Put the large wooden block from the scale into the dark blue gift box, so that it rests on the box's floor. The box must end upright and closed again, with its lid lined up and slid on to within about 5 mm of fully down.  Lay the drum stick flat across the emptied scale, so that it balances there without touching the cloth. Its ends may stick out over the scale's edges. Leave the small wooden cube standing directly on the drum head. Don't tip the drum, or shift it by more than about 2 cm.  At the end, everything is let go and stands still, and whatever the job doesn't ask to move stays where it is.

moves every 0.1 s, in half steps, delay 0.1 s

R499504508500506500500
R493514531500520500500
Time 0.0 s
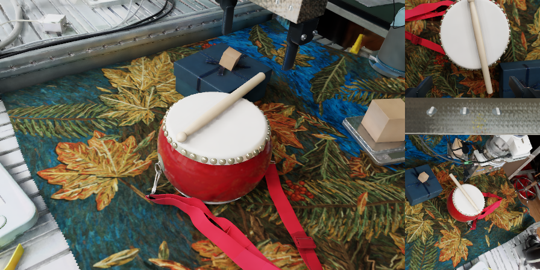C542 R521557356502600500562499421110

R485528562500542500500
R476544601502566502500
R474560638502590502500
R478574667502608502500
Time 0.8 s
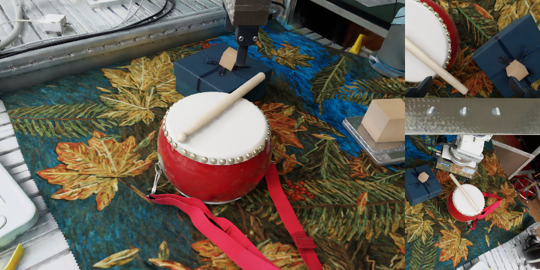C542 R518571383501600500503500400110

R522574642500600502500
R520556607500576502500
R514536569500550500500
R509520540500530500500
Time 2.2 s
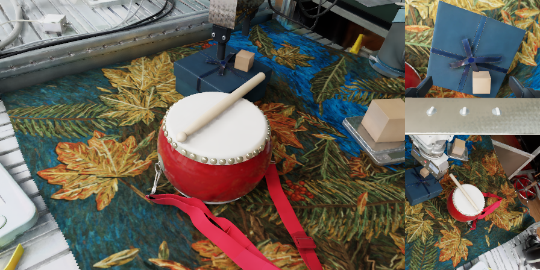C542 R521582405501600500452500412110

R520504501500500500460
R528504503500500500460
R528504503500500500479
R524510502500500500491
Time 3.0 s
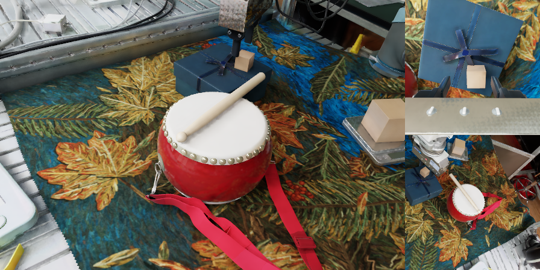C542 R526583405501600500452500412058

R512520502
R510518502
R510516502
R508512501
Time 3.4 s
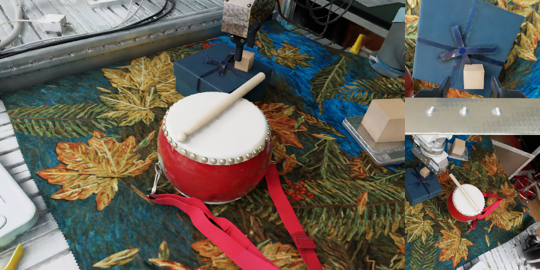C542 R527586405500600500452500412058

R506512501
R504512501
R502512500
R500512500
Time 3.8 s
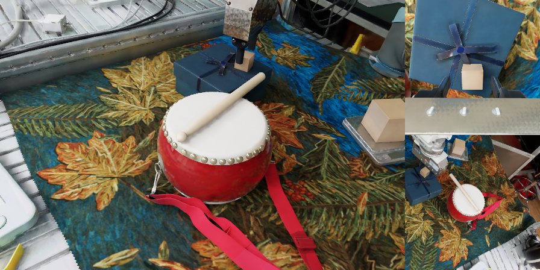C542 R528587406500600500452500412058

R500512500
R500510500
R500512500
R500512500
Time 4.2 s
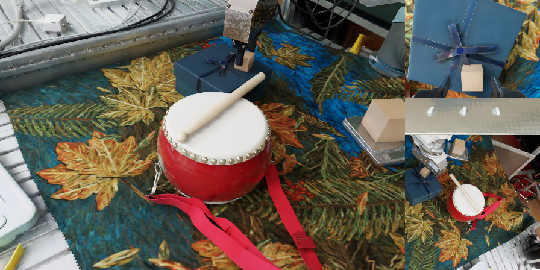C542 R528588406500600500452500412058

R500512500
R500512500
R500510500
R500510500
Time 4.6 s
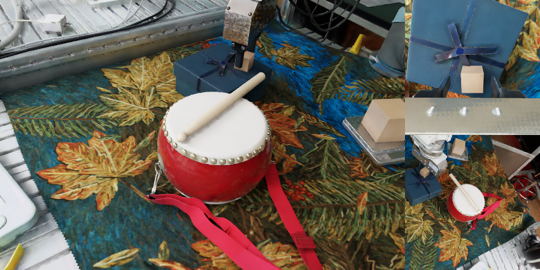C542 R528589406500600500452500412058

R500510500
R500512500
R500512500
R500510498
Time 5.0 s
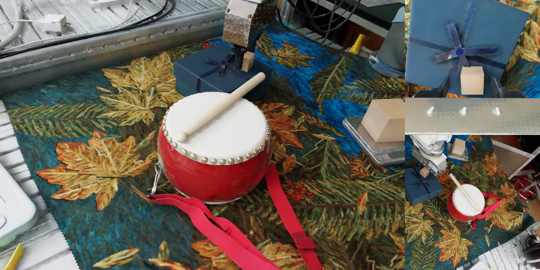C542 R528590406500600500452500412058

R500506498
R500504498
R500504500
R500504500
R500502500
R502502500
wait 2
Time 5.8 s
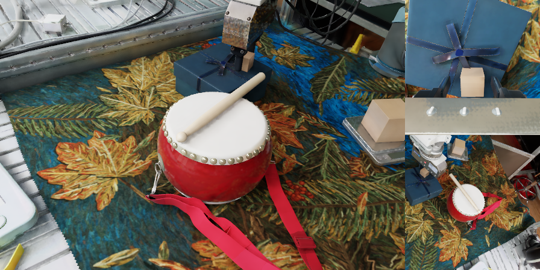C542 R528591406500600500452500412058

R500500500500500500460
R500500500500500500460
R500500500500500500471
R500500500500500500489
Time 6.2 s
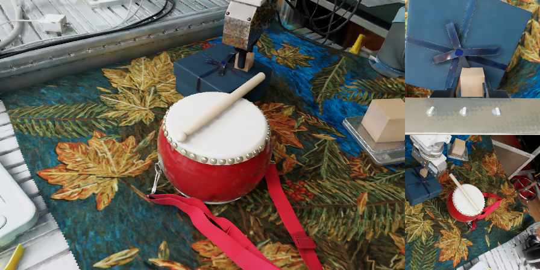C542 R528591406501600500452500412030

R500500500500500500489
R500500500500500500489
R500488500
R500476500
R500464500
R498464500
R498460500
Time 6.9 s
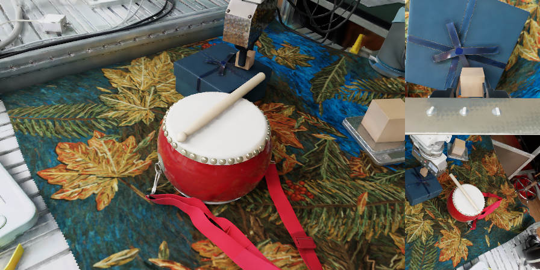C542 R528590406501600500452500412030

R498458500
R498454500
R498450500
R500448498
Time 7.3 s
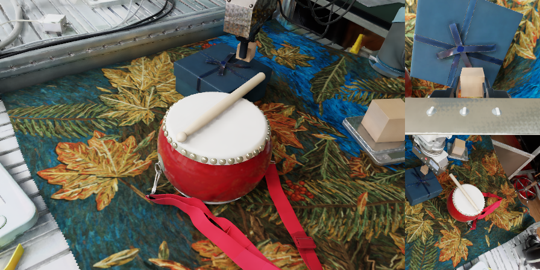C542 R528585406501600500452500412030

R500458498
R500458498
R500458500
R500454500
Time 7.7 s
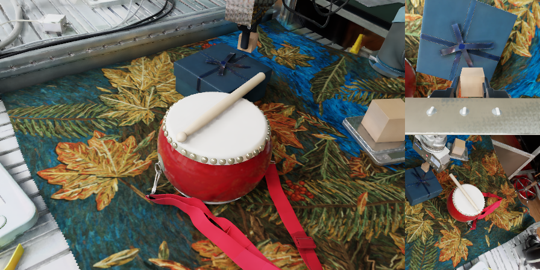C542 R528580406501600500452500412030

R498462500
R498472500
R498482500
R500488500
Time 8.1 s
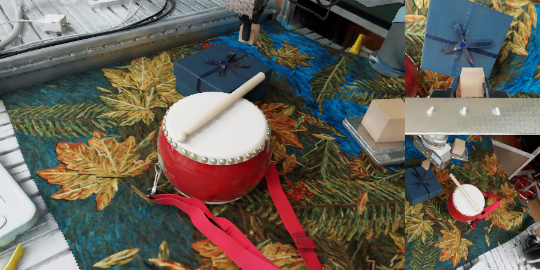C542 R528576406501600500452500412030

R500492500
R500494500
hold
hold
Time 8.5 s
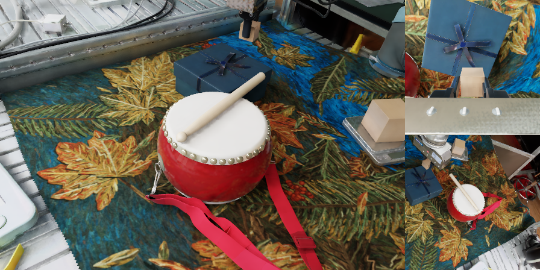C542 R528575406501600500452500412030

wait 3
R486498475
R456486413
R424478318
R405476216500498500490
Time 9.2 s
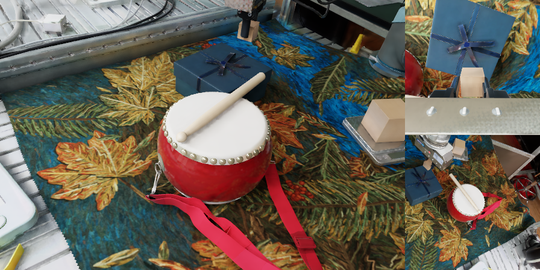C542 R526574402500600500452500412030

R424482247
R450490307
R467500269500496500490
R484508240
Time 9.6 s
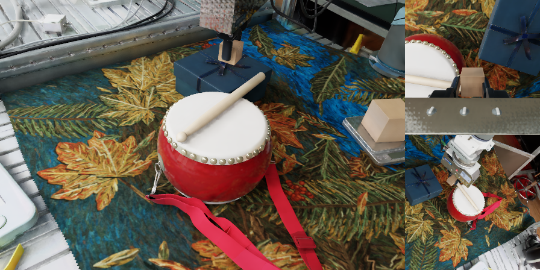C542 R516571373500600500453500412030

R492510284
R504512314
R507510388
R506506442
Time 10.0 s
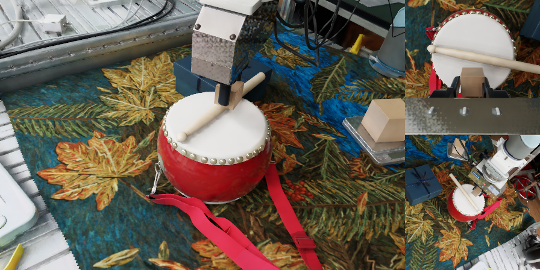C542 R514572344500600500454500411030

R503504480
R501502504
R499500516
R499500518
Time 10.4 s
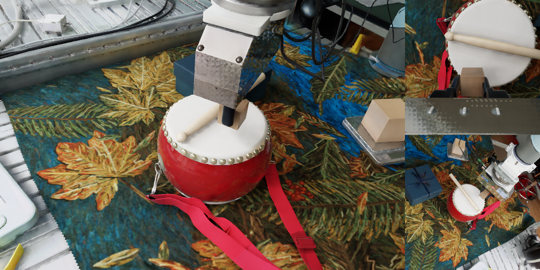C542 R515572337500600500454500411030

R499500518
R497498516
R498498510
R499498504
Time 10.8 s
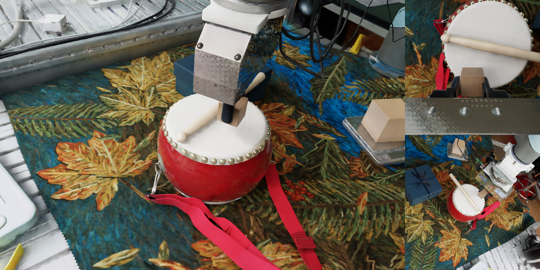C542 R515572339500600500454500411030

hold
R499500496
R499500496
R499500494
R499500496
R501500496
hold
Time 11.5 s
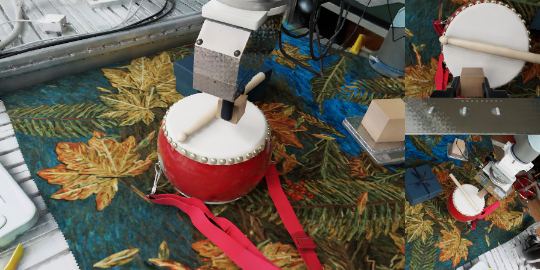C542 R515572340500600500454500411030

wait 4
R500508500
R500514502
R500520502
R500524502
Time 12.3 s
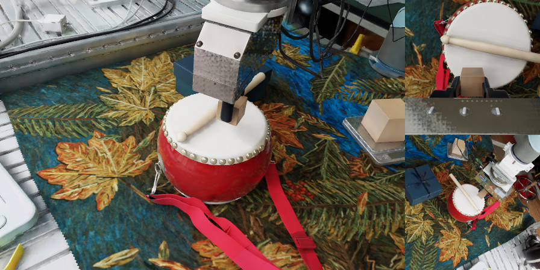C542 R515573339500600500454500411030

R500524502
R500522502
R500520502
R500518502
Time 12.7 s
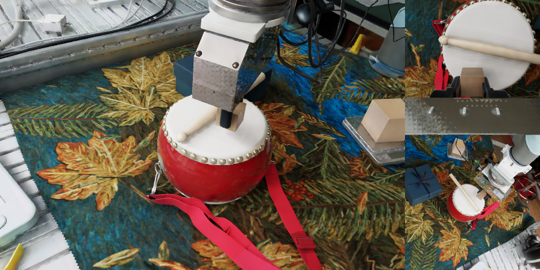C542 R515575339500600500454500411030

R500516502
R500516502
R500516502
R500514502
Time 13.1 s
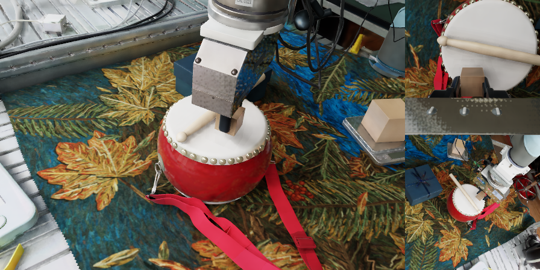C542 R515577339500600500454500411030

R500514502
R500512502
R500512502
R500510502
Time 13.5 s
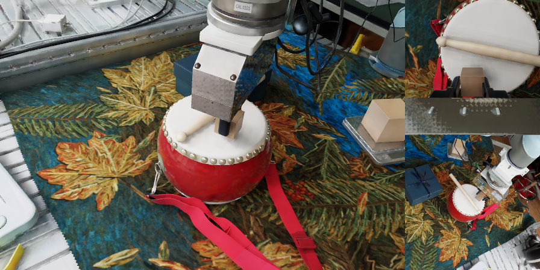C542 R515578339500600500454500411030

R502510502
R502510502
R502510502
R500510502
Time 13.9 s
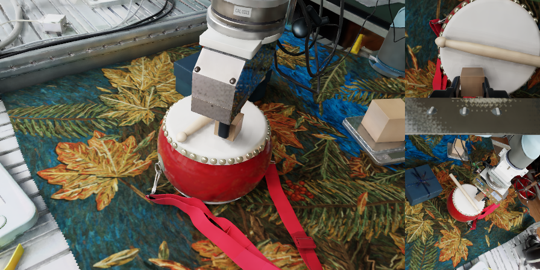C542 R515579339500600500454500411030

R500510502
R500510502
R499510504
R499508504
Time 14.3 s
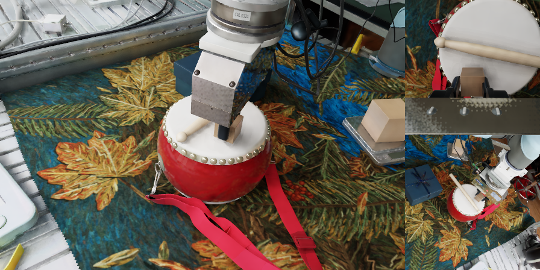C542 R515580339500600500454500411030

R499506504
R500504502
R502504502
R502502502
hold
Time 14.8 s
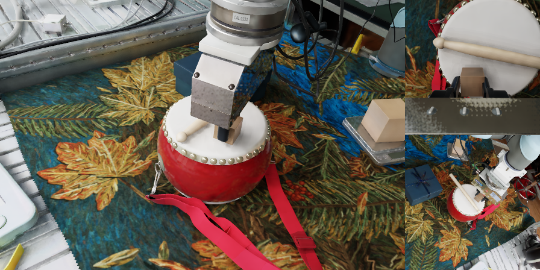C542 R515581339500600500454500411030

hold
hold
hold
R500498500500500500515
R500498500500500500515
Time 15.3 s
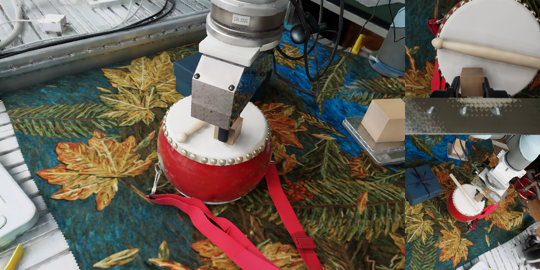C542 R515582339500600500454500411031

R500486500500500500512
R500474500
R498462500
R498456500
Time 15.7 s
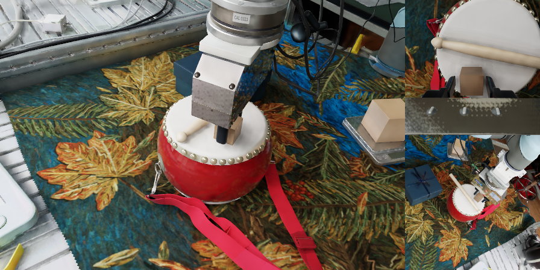C542 R515581340501600500454500411043

R498454500
R498452500
R498450498
R498452498
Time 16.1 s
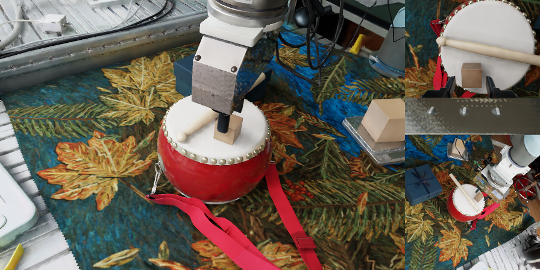C542 R515575340501600500454500411043

R500462498
R500474498
R500484498
R500490498
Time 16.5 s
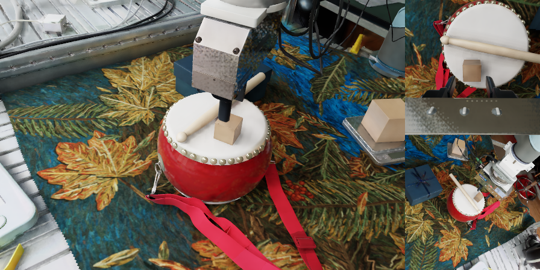C542 R515571340501600500454500411043

R500494498
hold
hold
hold
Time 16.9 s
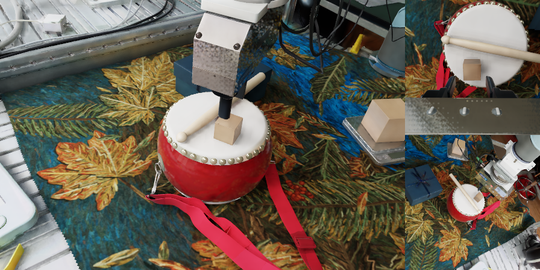C542 R515570340500600500454500411043

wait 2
R495506519500502500500
R481516574500510500500
R470532649500518500500
R467552730500530500500
R474546700500526500500
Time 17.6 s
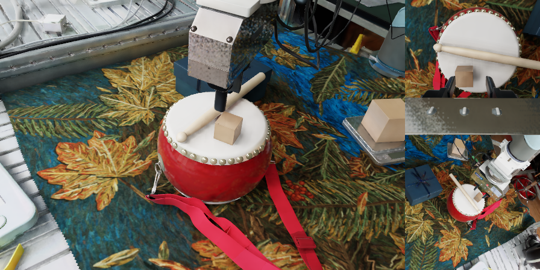C542 R513571347500600500451500413043

R489560742500532500500
R510572763500536500500
R514560713500530500500
R531568720500532500500
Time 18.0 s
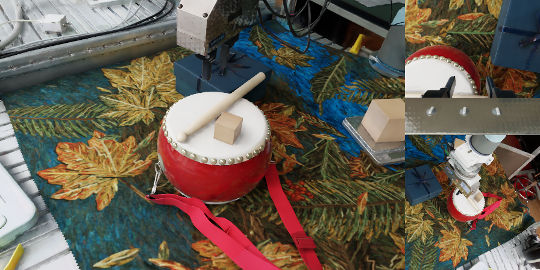C542 R511578375500600500440500420043

R543566698500530500500
R543558666500524500500
R535542618500518500500
R524528573500510500500
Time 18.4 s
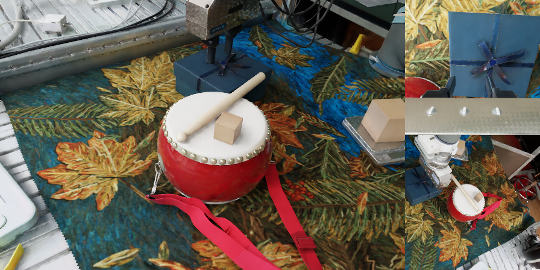C542 R515585399500600500431500428043

R514516539
R507508519
R504506511
R501504506
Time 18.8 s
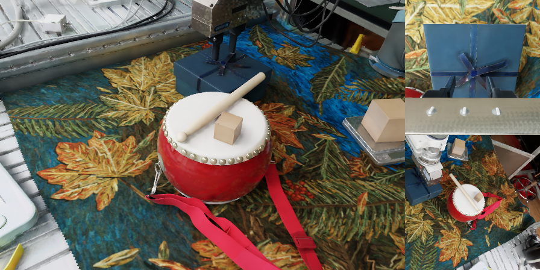C542 R517588406500600500429500430043

R501502504
hold
hold
hold
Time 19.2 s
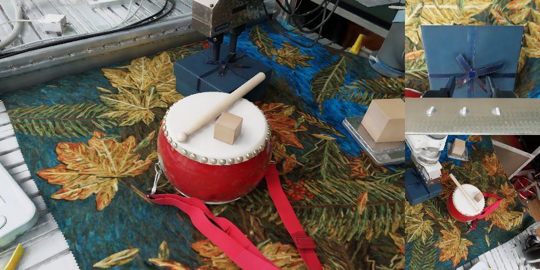C542 R517588407500600500428500430043

hold
R500504498500500500486
R500508498500500500486
R500510498500500500491
R500512498
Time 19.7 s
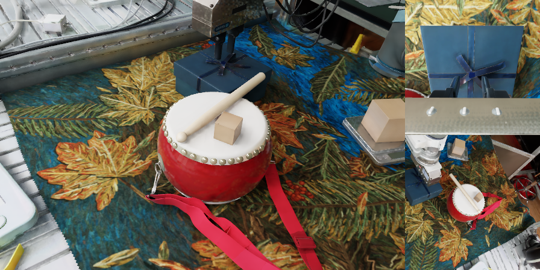C542 R517588407500600500428500430030

R500514498
R500514498
R500512498
R500512498
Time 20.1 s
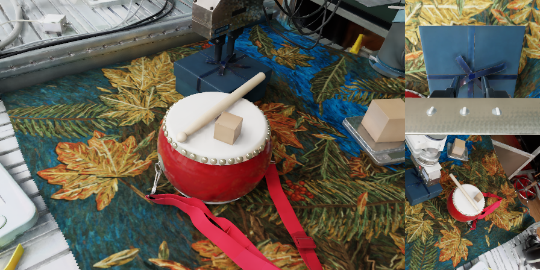C542 R517589407500600500428500430030

R500512498
R500512498
R500512498
R500510498
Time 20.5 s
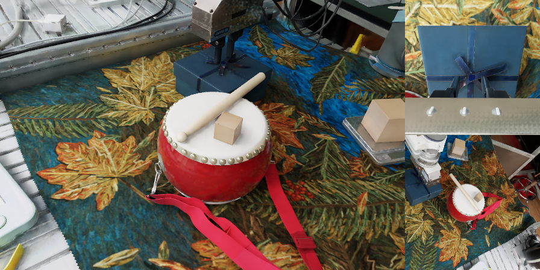C542 R517590407500600500428500430030

R500510498
R500510498
R500510498
R500512498
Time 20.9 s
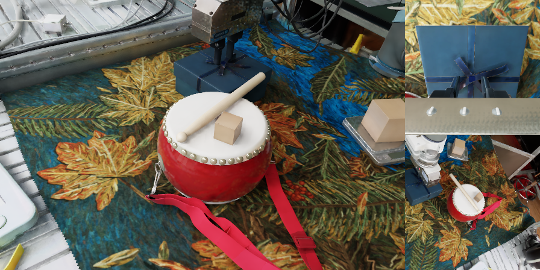C542 R517591407500600500428500430030

R500512498
R500510498
R500506498
R500504498
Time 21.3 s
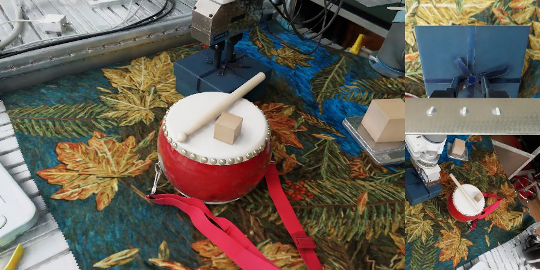C542 R517592407500600500428500430030

hold
hold
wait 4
R500500500500500500470
R500500500500500500470
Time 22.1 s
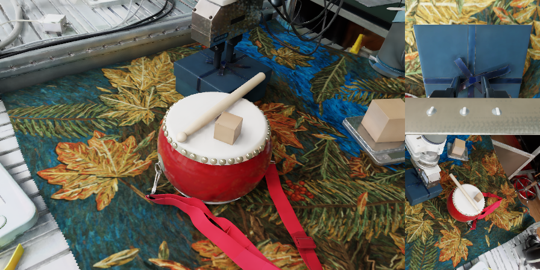C542 R517593406500600500428500430024

R500500500500500500481
R500500500500500500491
R500500500500500500491
R500500500500500500491
R500488500
R500476500
R500464500
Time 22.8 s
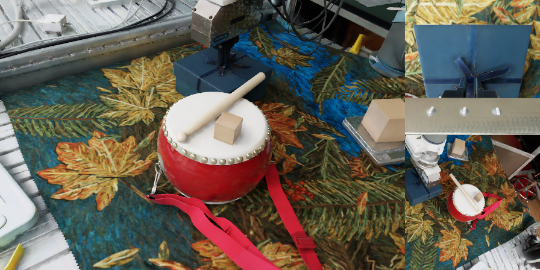C542 R517593406500600500428500430009

R498462500
R498456500
R498454500
R500452500
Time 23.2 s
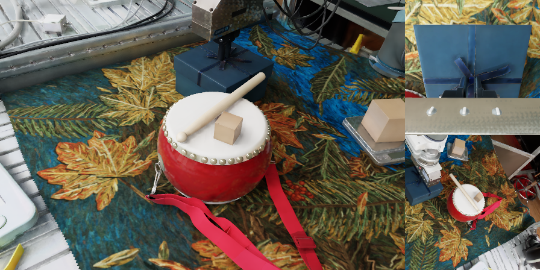C542 R517589406500600500428500430009

R500456500
R500468500
R500478500
R500486500
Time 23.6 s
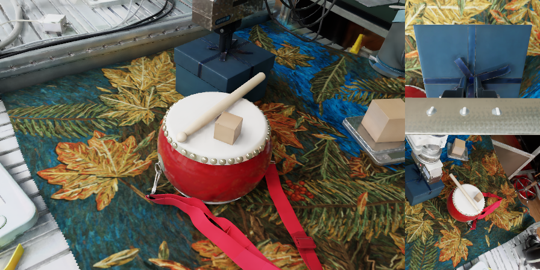C542 R517584406500600500428500430009

R500490500
R498494500
R498494500
R498496500
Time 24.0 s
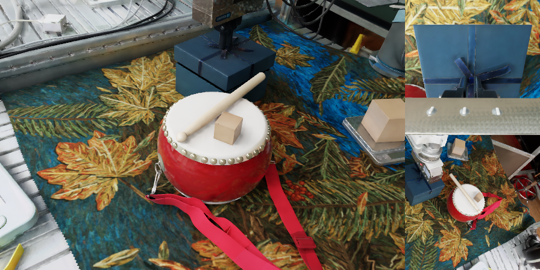C542 R517583406500600500428500430009

R500498500
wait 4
R518498513
R566488542
R629482577
